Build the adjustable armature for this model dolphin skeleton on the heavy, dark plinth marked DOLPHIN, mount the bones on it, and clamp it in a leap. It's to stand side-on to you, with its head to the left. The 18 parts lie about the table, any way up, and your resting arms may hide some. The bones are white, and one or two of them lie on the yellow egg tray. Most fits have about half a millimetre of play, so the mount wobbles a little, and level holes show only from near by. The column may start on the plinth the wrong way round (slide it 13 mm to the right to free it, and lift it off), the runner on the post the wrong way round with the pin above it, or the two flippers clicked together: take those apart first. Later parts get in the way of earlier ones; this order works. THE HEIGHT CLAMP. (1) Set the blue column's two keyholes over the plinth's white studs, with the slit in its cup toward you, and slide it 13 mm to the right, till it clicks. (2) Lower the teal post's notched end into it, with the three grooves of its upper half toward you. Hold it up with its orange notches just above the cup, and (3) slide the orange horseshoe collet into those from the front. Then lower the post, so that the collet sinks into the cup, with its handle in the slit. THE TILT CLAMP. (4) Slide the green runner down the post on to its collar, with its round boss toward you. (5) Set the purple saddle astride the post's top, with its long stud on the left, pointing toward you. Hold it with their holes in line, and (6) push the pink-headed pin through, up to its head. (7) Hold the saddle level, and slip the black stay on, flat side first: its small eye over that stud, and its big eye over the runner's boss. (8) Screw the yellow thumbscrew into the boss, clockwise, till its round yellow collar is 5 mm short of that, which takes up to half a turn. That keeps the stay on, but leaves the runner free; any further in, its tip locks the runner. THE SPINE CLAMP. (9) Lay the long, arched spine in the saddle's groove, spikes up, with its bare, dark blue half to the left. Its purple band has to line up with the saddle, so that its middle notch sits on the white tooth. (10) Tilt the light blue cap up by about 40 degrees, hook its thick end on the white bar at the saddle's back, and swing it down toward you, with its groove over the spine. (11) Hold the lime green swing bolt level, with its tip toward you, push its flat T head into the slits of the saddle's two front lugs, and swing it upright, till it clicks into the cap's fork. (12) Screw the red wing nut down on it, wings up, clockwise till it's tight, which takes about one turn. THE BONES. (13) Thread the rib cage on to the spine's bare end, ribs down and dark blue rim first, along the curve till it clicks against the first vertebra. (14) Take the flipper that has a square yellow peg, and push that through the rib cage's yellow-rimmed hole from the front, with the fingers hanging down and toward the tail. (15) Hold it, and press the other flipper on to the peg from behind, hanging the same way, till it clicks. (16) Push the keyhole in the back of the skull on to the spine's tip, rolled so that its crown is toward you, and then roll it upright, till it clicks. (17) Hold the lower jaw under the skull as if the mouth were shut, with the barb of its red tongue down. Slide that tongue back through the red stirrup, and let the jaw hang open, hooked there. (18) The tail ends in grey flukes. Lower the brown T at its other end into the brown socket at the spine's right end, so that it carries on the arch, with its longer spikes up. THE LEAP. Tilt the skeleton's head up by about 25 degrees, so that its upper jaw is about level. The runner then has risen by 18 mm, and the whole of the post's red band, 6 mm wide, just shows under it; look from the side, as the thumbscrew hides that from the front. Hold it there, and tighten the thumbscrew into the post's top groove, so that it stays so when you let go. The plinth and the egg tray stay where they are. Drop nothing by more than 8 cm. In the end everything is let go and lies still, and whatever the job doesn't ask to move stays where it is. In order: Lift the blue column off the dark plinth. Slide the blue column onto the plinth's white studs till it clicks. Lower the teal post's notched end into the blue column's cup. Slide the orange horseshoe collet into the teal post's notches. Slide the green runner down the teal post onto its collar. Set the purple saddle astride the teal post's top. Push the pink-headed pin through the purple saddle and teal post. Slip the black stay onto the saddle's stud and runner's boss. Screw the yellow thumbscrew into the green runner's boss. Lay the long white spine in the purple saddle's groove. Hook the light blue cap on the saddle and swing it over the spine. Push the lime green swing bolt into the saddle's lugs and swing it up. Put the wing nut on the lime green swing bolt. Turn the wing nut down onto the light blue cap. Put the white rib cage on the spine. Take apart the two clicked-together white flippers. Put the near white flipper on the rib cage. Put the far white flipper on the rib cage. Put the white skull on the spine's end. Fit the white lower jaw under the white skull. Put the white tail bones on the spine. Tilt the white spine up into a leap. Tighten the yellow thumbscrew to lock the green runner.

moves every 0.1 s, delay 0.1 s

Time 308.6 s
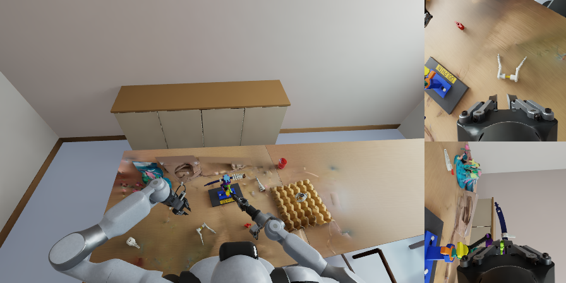C549 R521774388430502572502400505007e635755267 L465773357539592504442528423018e378688285

L473499492500490495500
L469498491500489494500
L472499492500489495500
L473499493501489495500
L472498493501489495500
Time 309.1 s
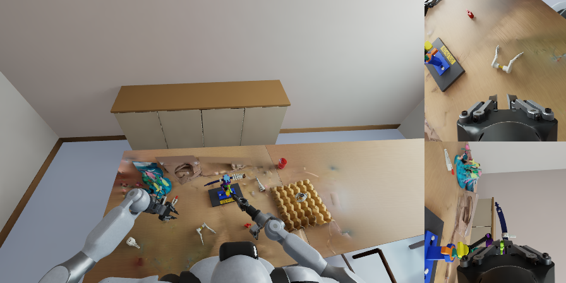C549 R521774388430502572502400505007e635755267 L449773353545588512461532413018e374699263

L474498493500490495500
L485498498501494497500
L488498499501495498500
L487498498501495498500
L486498497500495498500e502502484
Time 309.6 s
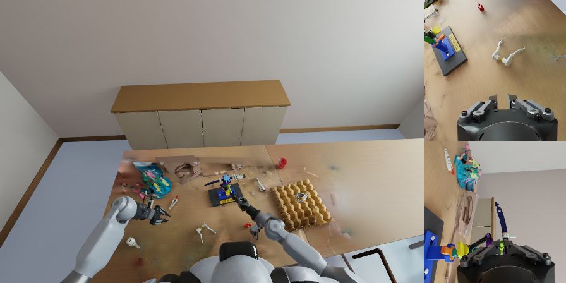C549 R521774388430502572502400505007e635755267 L439773351548585519476534409018e374706250

L488498498500496498500e502498487
L490499498500497498500
L492500498500497498500
L494499498
L495499498501498499500
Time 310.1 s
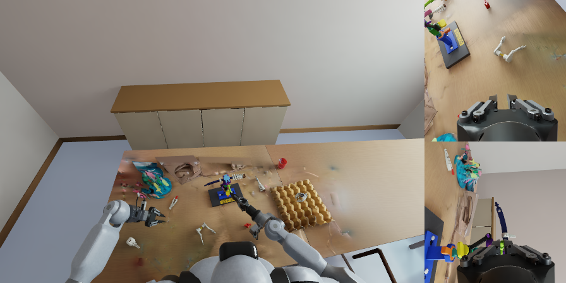C549 R521774388430502572502400505007e635755267 L434772350550584522483534408018e375707244

L494499499501498499500
L495499499500498499500
L496499499
L498499500
hold
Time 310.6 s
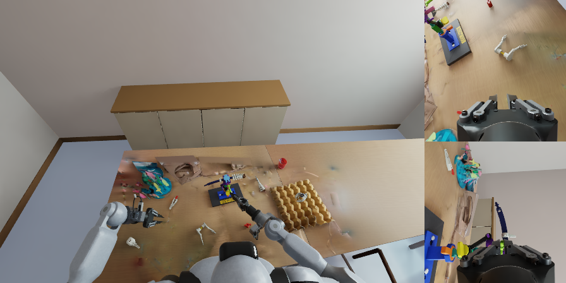C549 R521774388430502572502400505007e634755267 L432772349550583523486534407018e376708242

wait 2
R499501501501501501493
R498501503502501501493
R498503505503500501493
R499502506503500502493
R499502504
